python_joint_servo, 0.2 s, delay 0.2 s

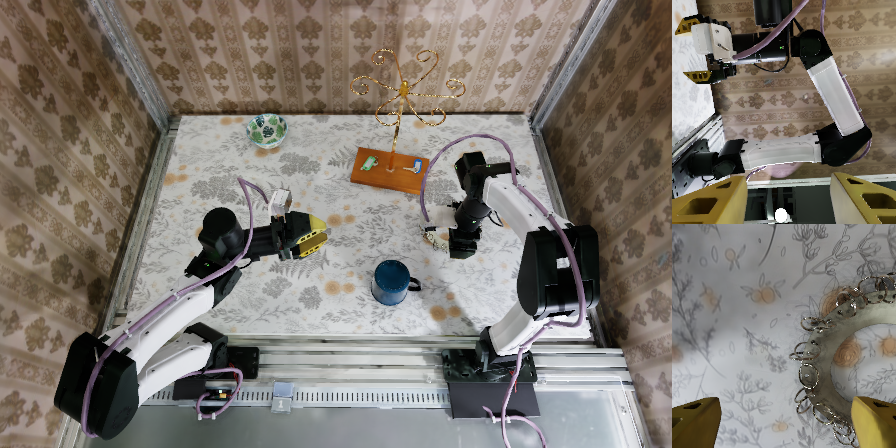R joints 6 94 67 -63 -7 -79, 278 -246 91, -2 12 -99, 100 -5 -3, 65. L joints -29 55 25 32 54 -89, 194 59 276, 17 -98 2, -3 1 100, 39. Camera -178 12 966, 49 2 -87, 2 -100 -2
right.servo_j([0.106, 1.642, 1.168, -1.096, -0.128, -1.387])
right.gripper.move(0.065)
left.servo_j([-0.512, 0.956, 0.433, 0.560, 0.938, -1.548])
left.gripper.move(0.039)

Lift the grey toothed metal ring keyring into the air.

right.servo_j([0.020, 1.696, 1.116, -0.975, -0.191, -1.498])
right.gripper.move(0.064)
left.gripper.move(0.040)
